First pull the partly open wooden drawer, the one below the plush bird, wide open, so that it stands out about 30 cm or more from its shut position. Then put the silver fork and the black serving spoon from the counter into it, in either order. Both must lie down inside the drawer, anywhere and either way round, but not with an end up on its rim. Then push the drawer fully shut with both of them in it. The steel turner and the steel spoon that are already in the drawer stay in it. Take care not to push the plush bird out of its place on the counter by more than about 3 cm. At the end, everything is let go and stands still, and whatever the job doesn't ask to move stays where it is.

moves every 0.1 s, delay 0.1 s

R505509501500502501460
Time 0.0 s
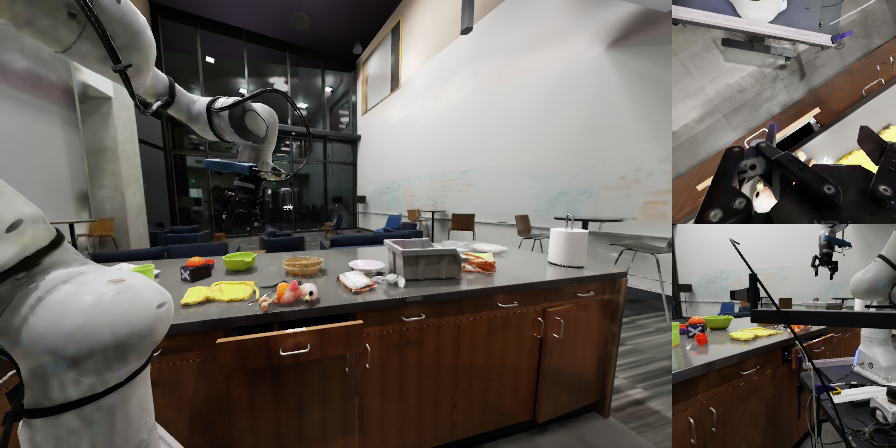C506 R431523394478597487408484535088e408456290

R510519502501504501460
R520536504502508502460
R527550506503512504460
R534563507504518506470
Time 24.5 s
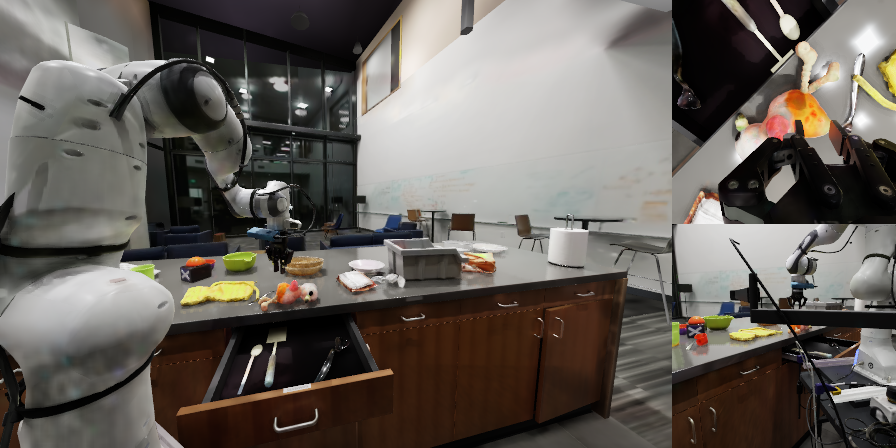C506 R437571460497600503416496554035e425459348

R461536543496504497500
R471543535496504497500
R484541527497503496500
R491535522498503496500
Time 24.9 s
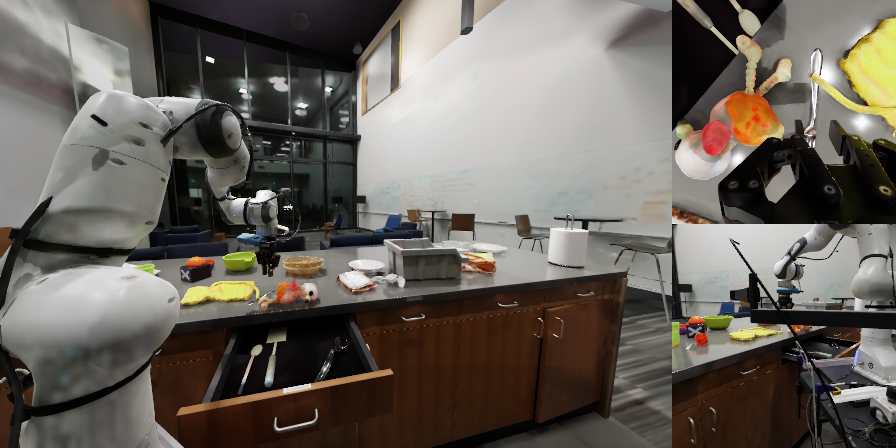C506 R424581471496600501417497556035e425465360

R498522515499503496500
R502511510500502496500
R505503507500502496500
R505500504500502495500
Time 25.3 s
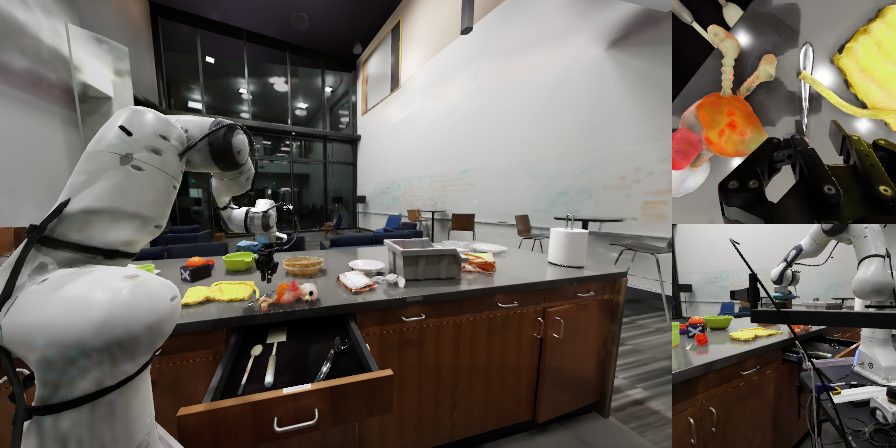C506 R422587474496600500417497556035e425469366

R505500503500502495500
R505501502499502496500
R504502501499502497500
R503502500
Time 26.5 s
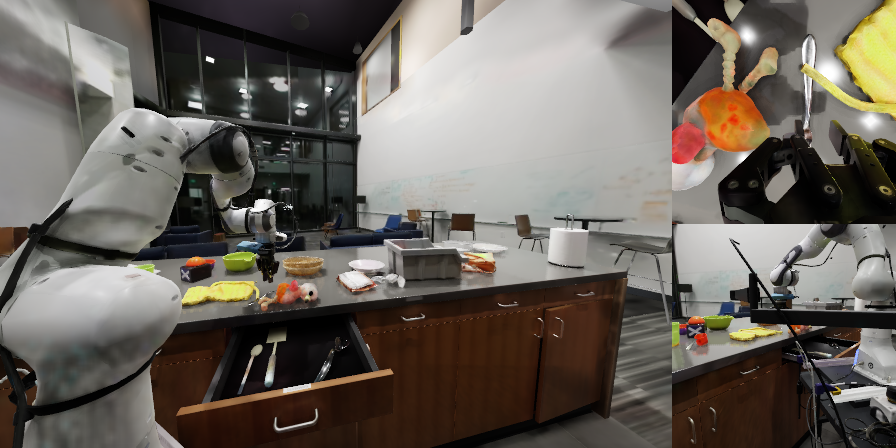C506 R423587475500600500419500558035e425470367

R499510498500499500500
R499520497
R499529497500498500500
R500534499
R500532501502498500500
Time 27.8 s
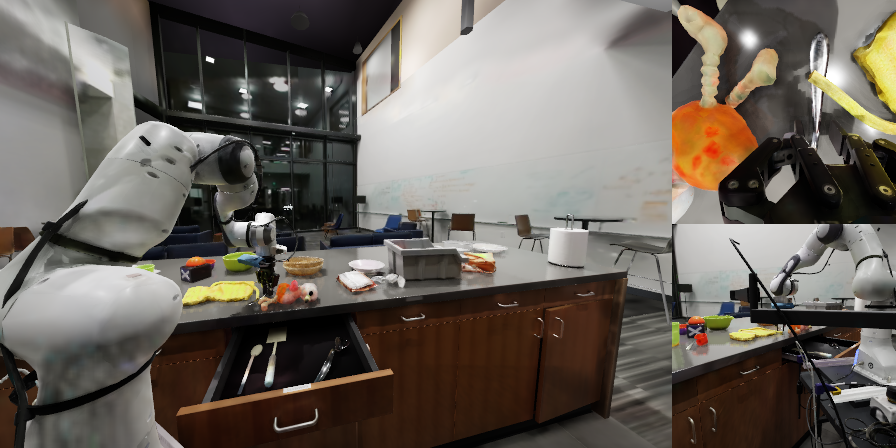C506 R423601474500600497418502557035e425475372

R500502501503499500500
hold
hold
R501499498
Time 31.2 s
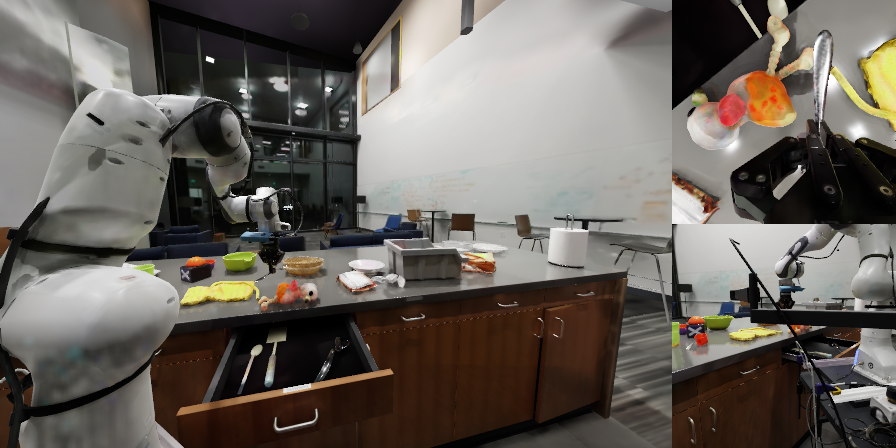C506 R434571465503600501408502540008e425462353

R544487420498499503493
R544495419499499503493
R543498421
R543500424501499502493
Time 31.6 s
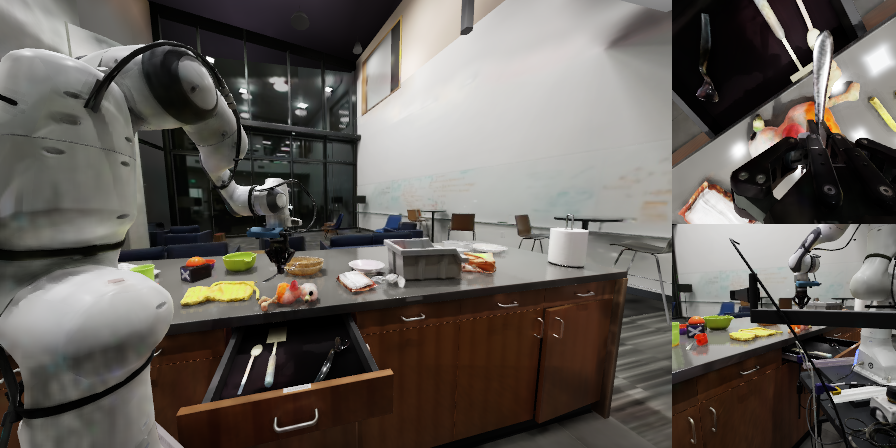C506 R449569442502600498409502540008e423455337

R543502426502499502493
R542512430503499502493
R540521434503499502493
R535538443503499502493
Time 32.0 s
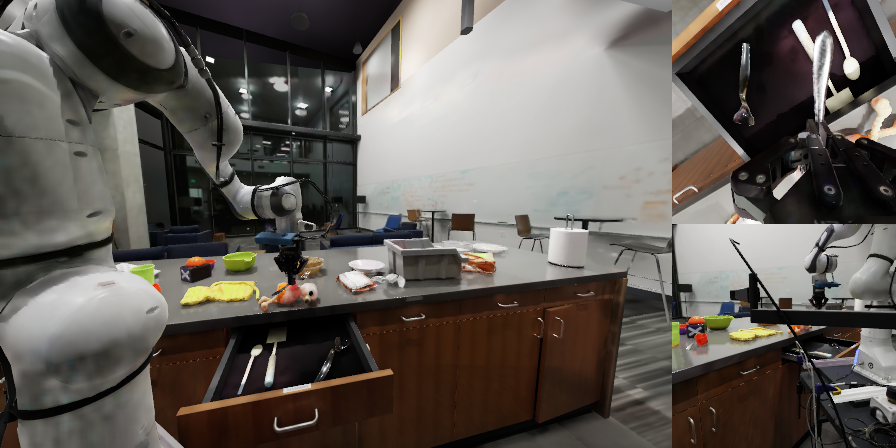C506 R464572420501600497409502541008e422452325

R530552451503498501493
R522567466503498501493
R516576477
R510582490
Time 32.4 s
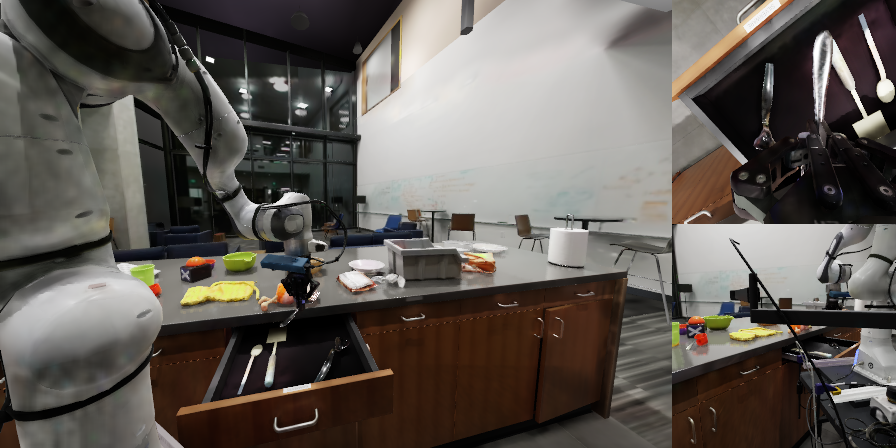C506 R472589405501600500408501540008e424453326

R507586499
R506582505
R506577508
R506566509
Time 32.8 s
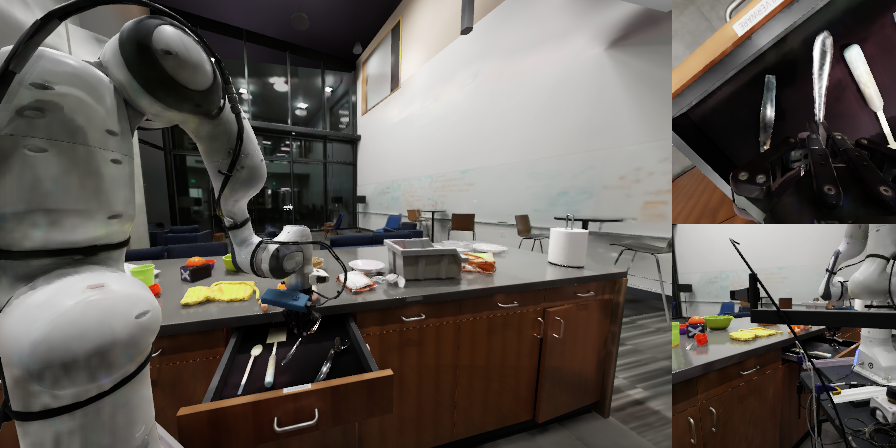C506 R472612402501600500408501539008e433457340

R507556511
R508544512
R507535513
R506526513
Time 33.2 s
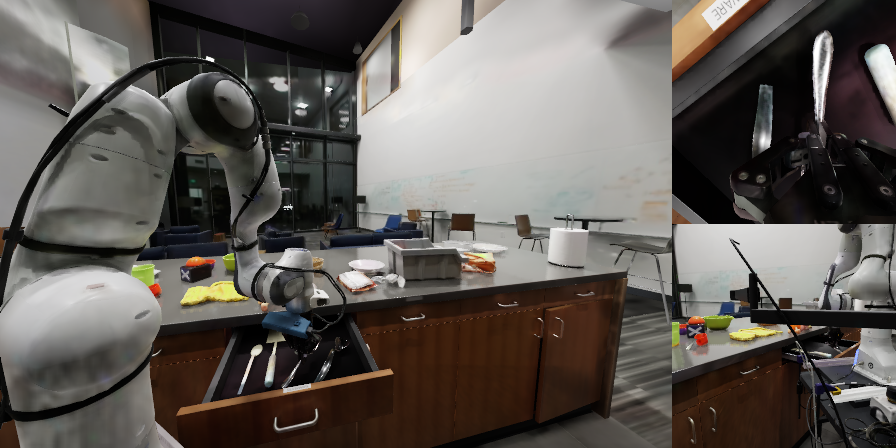C506 R472625402501600499408501539008e440464352

R506521512
R505514511
R504510511
R504507510
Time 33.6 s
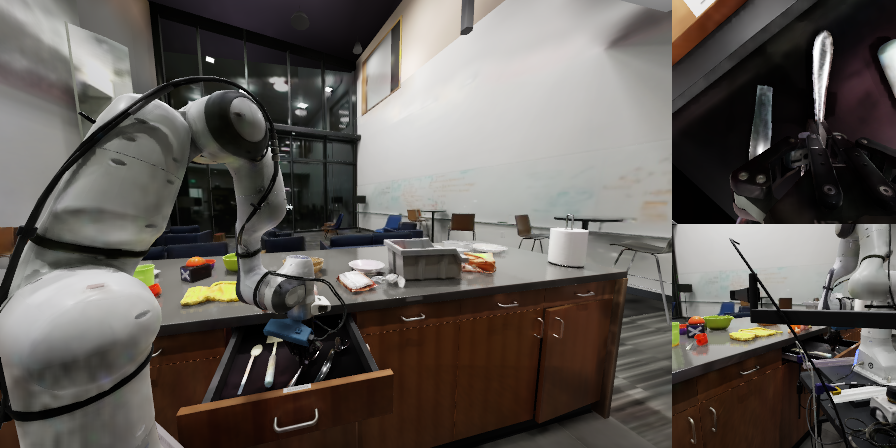C506 R473629402501600499408501539008e442467356

R504505510
R503505509
R503505509
R503505508
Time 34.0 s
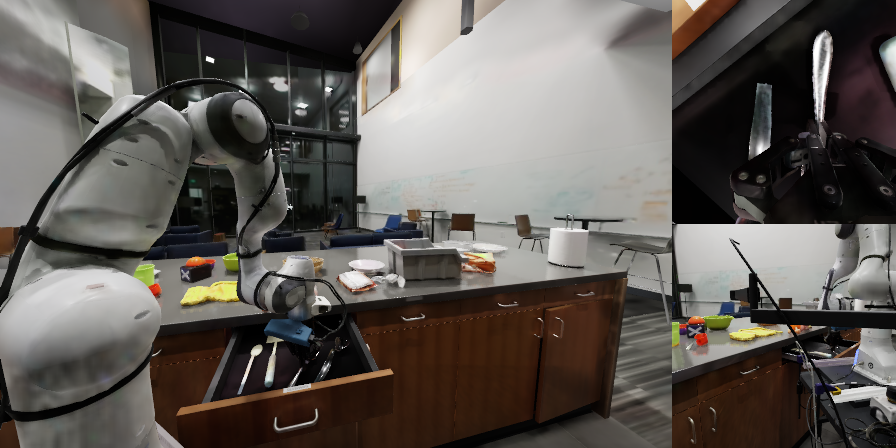C506 R473630403501600500408501539008e443467357

R502504505
R501503503
hold
hold
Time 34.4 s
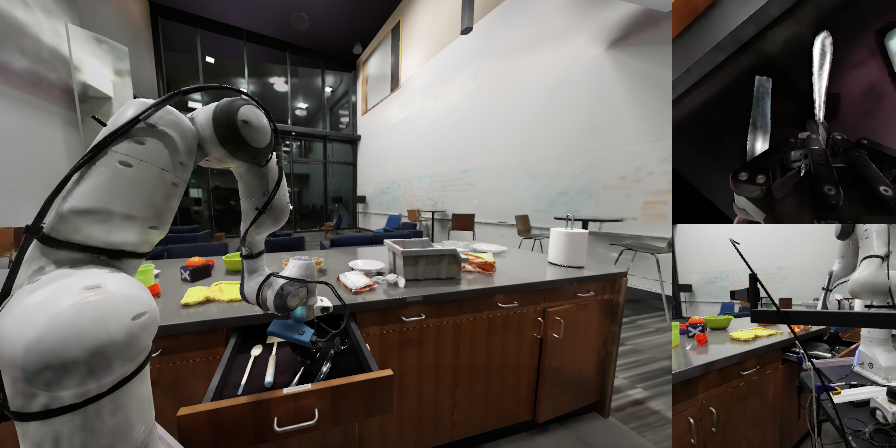C506 R474631405500600500408500539008e444468358

hold
R500498499
R500498499
R500498499
R500498499
R500498499
R500498499
R500498499
R500498499
R500498499
R500498499
R500498499
hold
R499499498
R499500498
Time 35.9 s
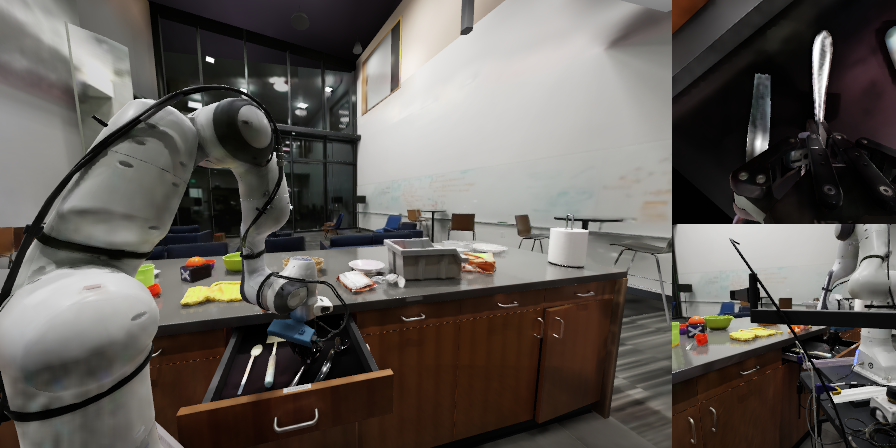C506 R474631405500600501408500539008e444468358

R499500498
hold
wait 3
R500500500499500500527
R500499500499500500527
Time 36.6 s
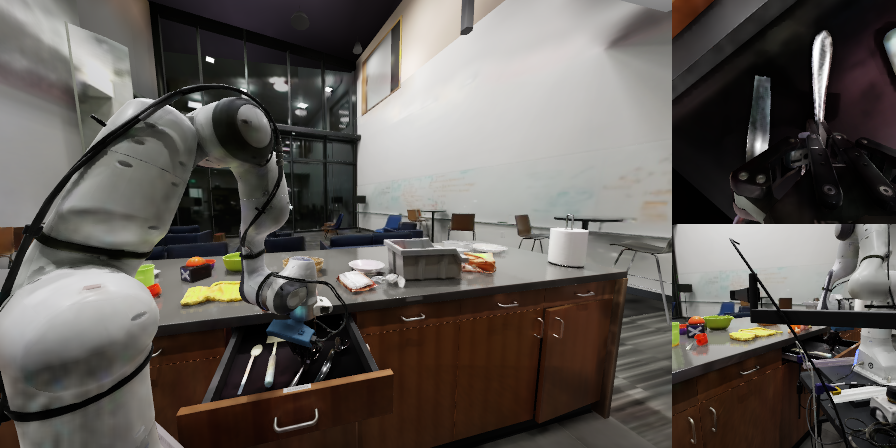C506 R473631405500600500408500539010e444468357

R500499500499500500525
R500499500499500500515
R500488500
R499477499
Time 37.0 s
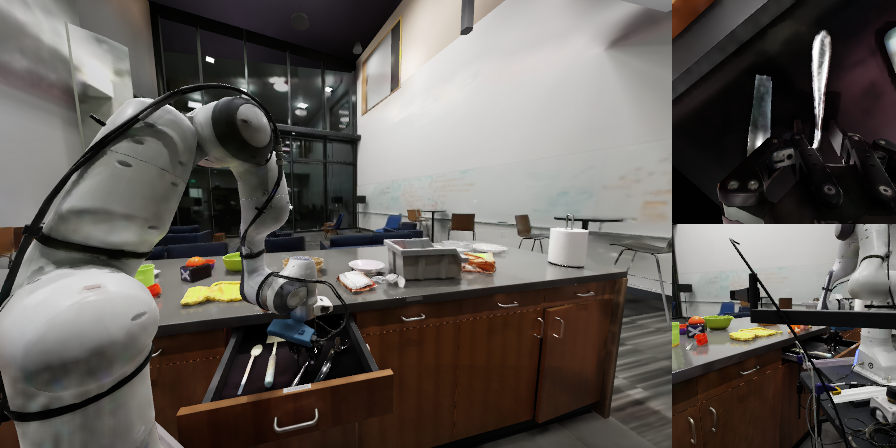C506 R474630405500600500408500539035e443467356

R499457497500498501500
R498440493501496502500
R498432474502490505500
R499430455503484508500
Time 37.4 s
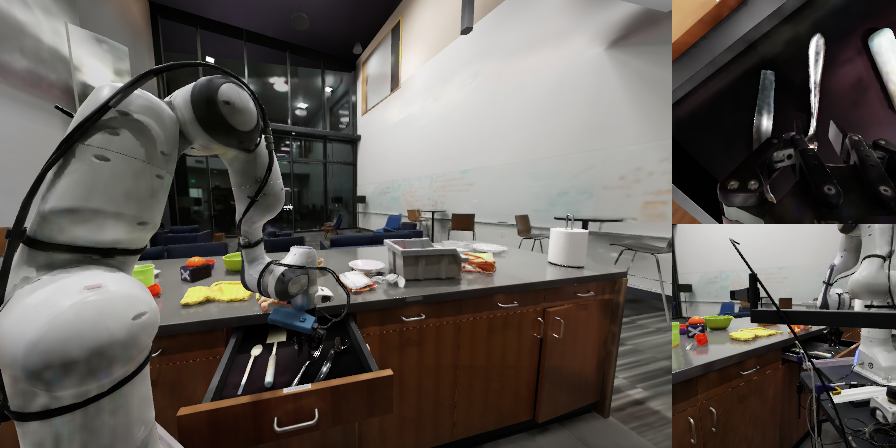C506 R474617404498600500407498536035e438461346

R499446433504479511500
R500463419506475512500
R498481412506473513500
R499491410507472513500
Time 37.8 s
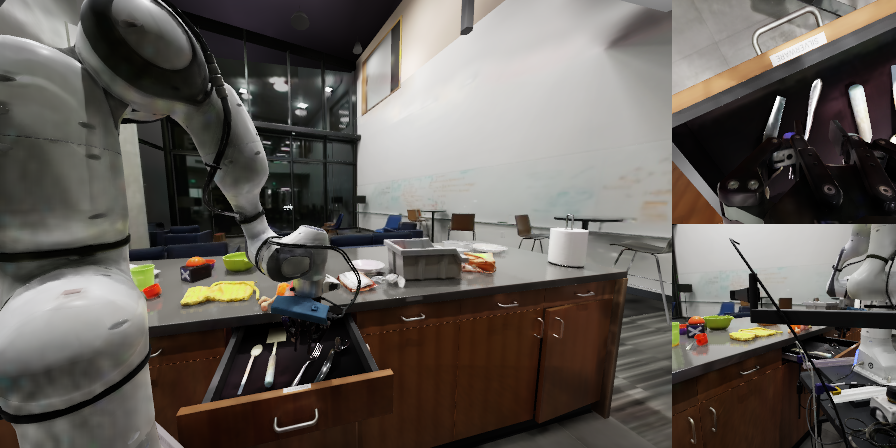C506 R475604383485599502402485513035e430453327

R499501413507473512500
R501507416507475512500
R501526429505479509500
R503543440503483507500
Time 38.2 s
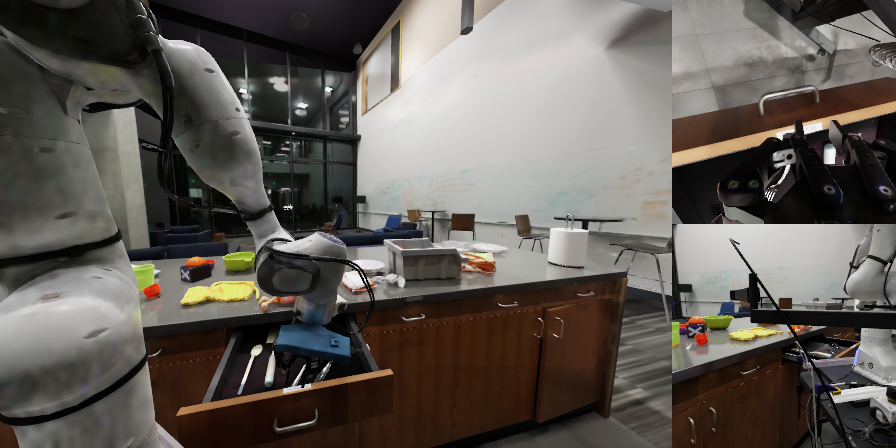C506 R474606358472596504405472488035e429452319

R504556461501488504500
R507565478499493501500
R508563489497496500500
R509558494496497500500
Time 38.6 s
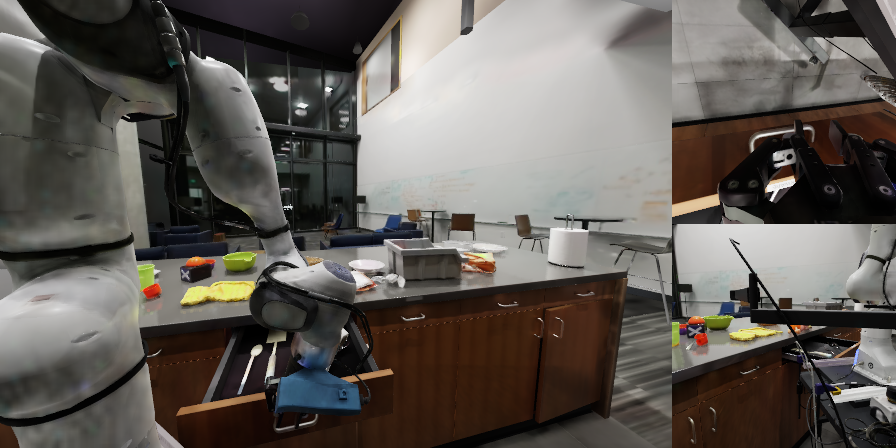C506 R472619348468595505407470479035e439455326

R510548503497498499500
R510541510498498499500
R508530517
R506521522
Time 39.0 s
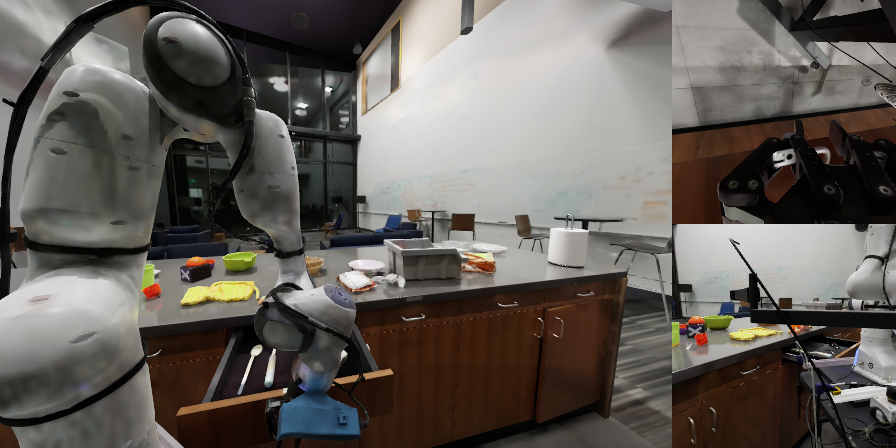C506 R471629350467594502408468478035e449461337

R504515529
R503511534
R499509545502501499500
R496509559504501499500
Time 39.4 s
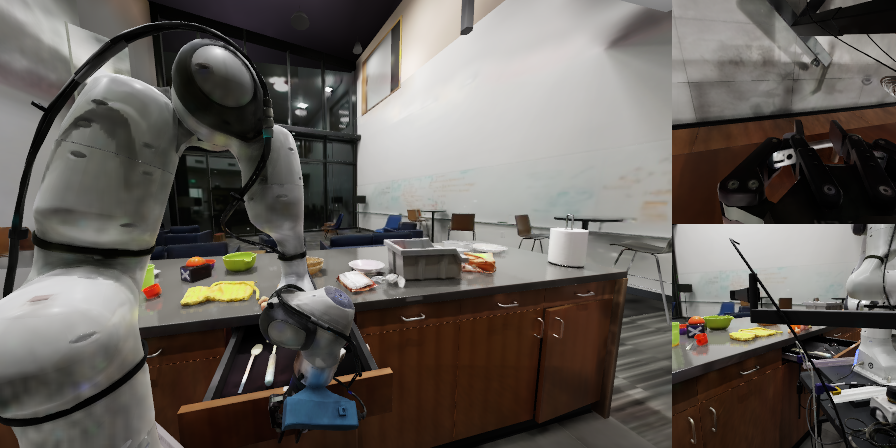C506 R471631358467594503408468476035e451463341

R493508574508501500500
R491508583510501501500
R490508588513501502500
R490508589516500503500
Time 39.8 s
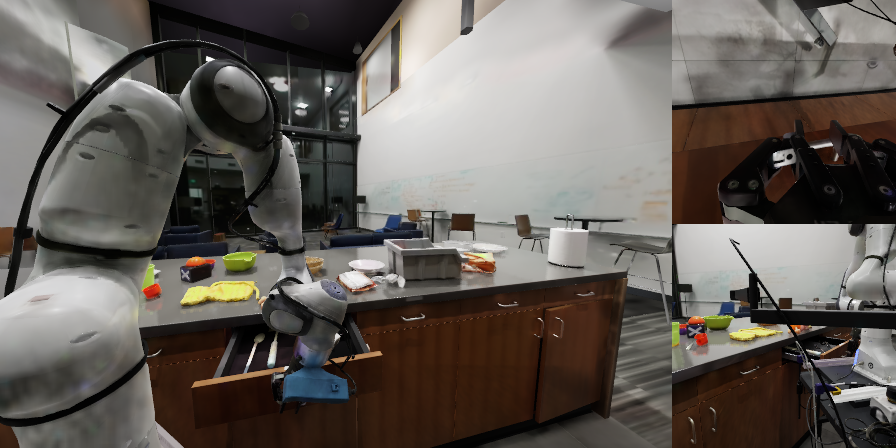C506 R466631378466593512408469475035e452465345

R490509588517500503500
R491509587518500504500
R491510585517500504500
R491510585517501504500
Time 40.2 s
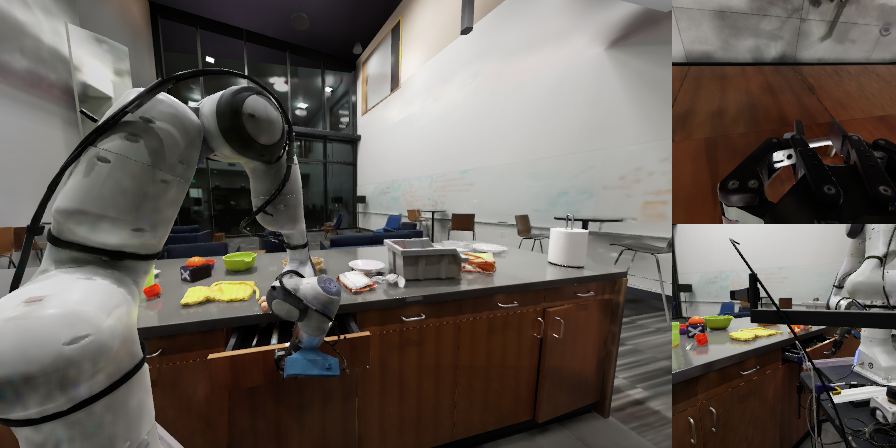C506 R461631402463589526409471469035e454469350

R492510581514501503500
R493510577512501503500
R494509569509501501500
R496509562506501501500
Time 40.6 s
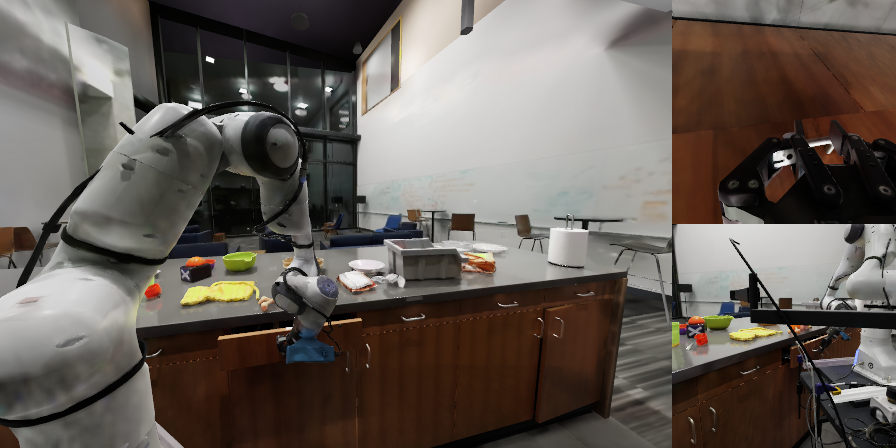C506 R457631422459583537411472465035e458474355

R497510552504501500500
R498510545
R499511536500503499500
R500511530499504499500
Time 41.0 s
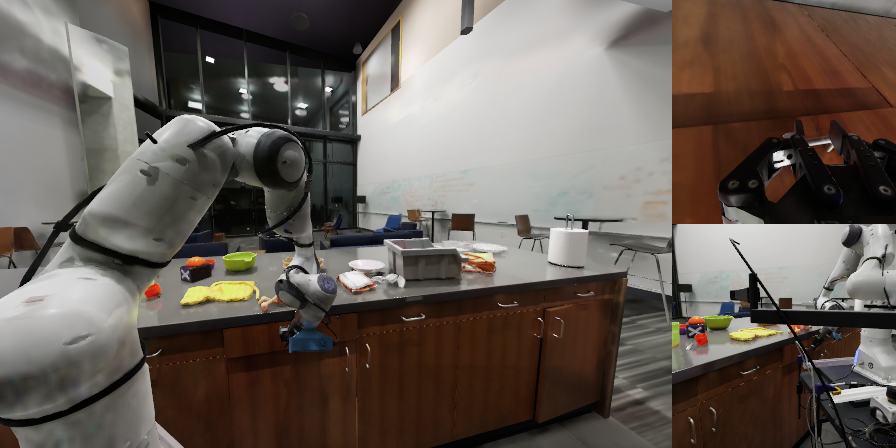C506 R455631435458582540411473462035e459478359

R500510525498504499500
R500510523498503500500
R501509519498503500500
R501507518
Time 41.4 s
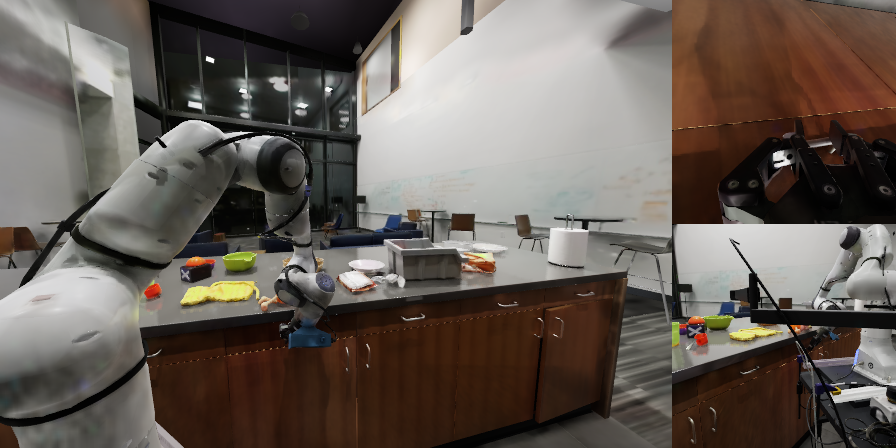C506 R455632438459582540411473464035e459479361

R502506517
R502505517
R502505517
R502505517
R502505517
R502505517
R504499508
R506492500
R508483486
R511473473
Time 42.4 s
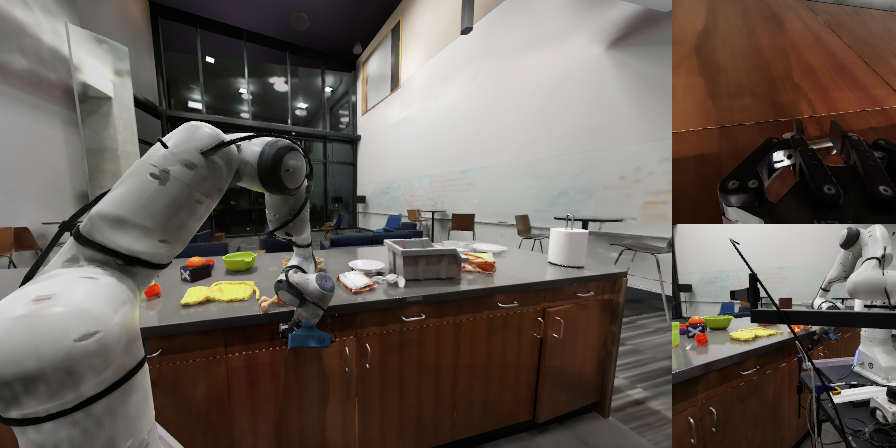C506 R455632437460582540410473465035e458478360

R511468465
R510467459
R507473462
R504479466
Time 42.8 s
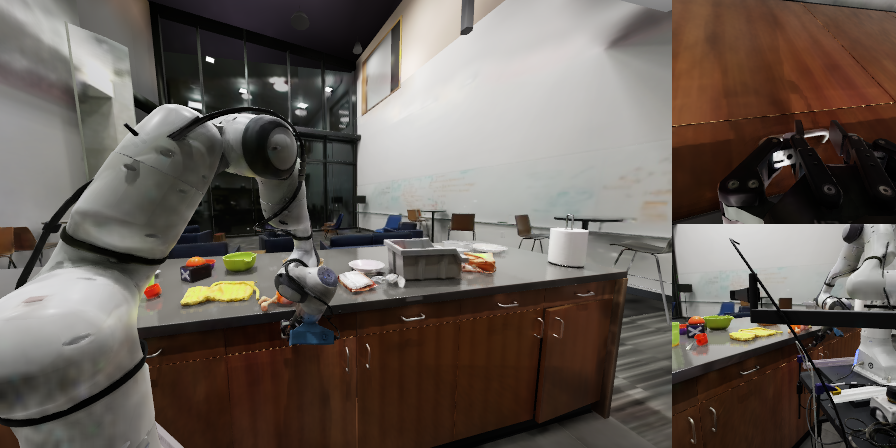C506 R459623430461582541410474466035e455472354

R501487476
R499494484
R499498490
R500501493
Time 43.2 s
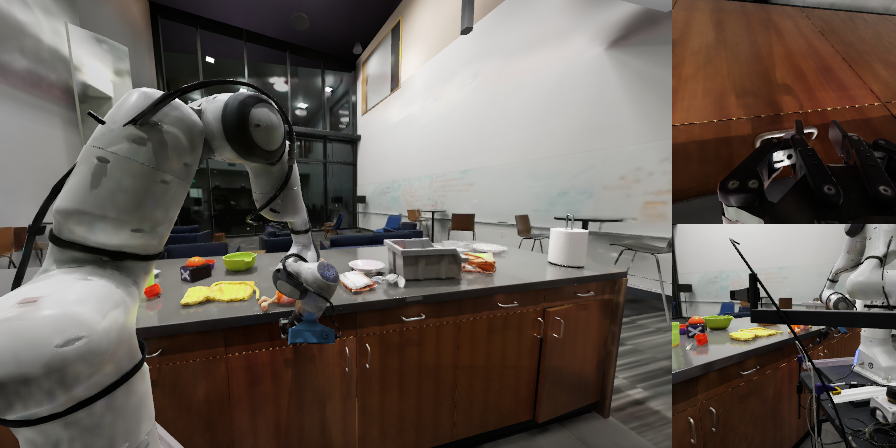C506 R459619425461582541410474466035e452467350

R500502494
R501502494
R501501495
R501501497
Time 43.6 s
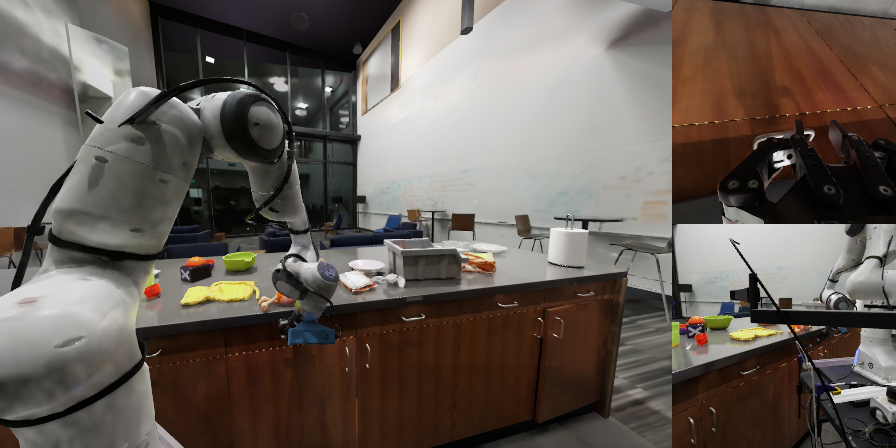C506 R459620424460582540410474465035e452467349

hold
hold
hold
hold
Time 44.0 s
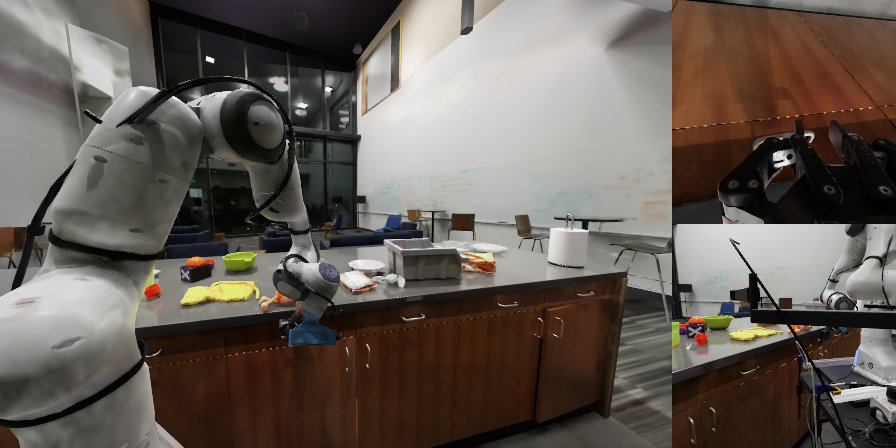C506 R459620423460583540410473465035e452467349

hold
hold
hold
hold
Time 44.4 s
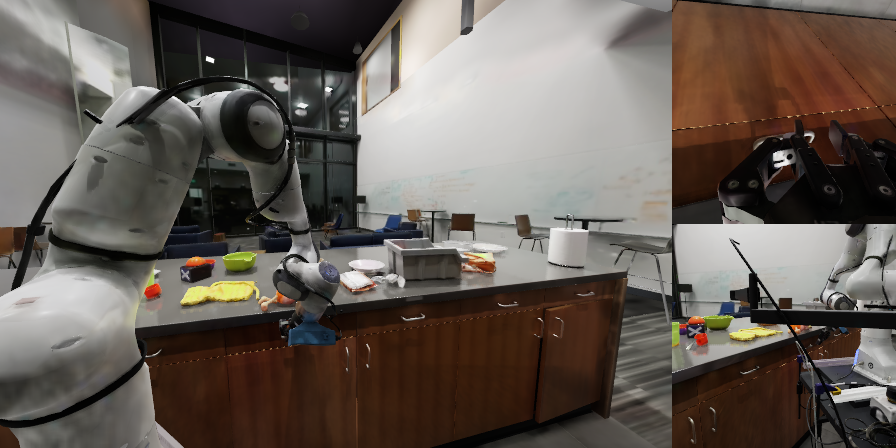C506 R459620423460583540410473466035e452467349

hold
hold
hold
hold
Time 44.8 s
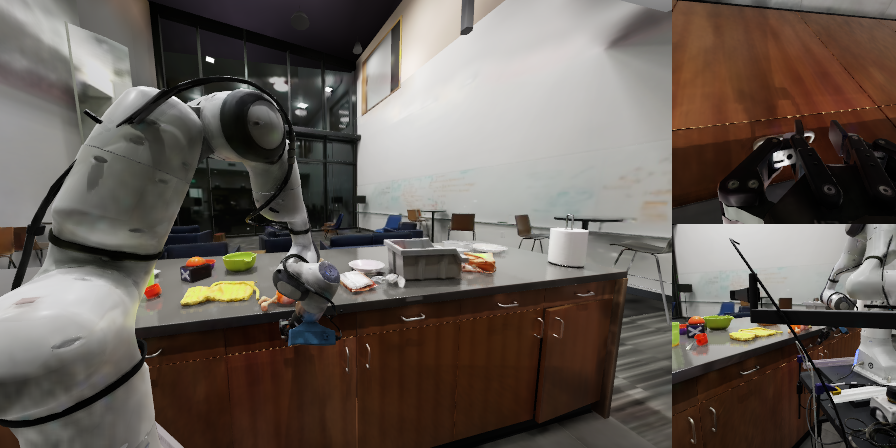C506 R459620423460583540410473466035e452467349

hold
hold
hold
hold
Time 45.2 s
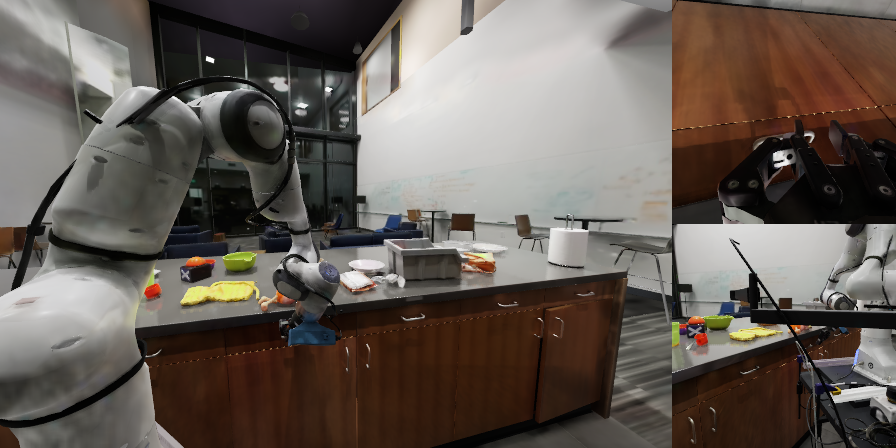C506 R459620423460583540410473466035e452467349

done
